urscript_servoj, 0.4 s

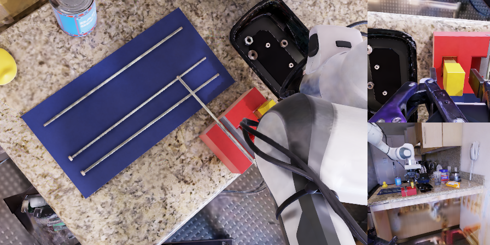R joints -11 0 2 -119 1 119 -52, 537 -82 103, -1 0 -100, -67 74 0, 48. Camera 455 200 708, 10 -19 -98, -2 -98 19
servoj([-0.1837, -0.0073, 0.0295, -2.0853, 0.0196, 2.0800, -0.9119])
rq_move(115)

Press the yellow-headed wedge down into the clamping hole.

servoj([-0.1804, -0.0035, 0.0260, -2.0853, 0.0196, 2.0826, -0.9151])
rq_move(116)
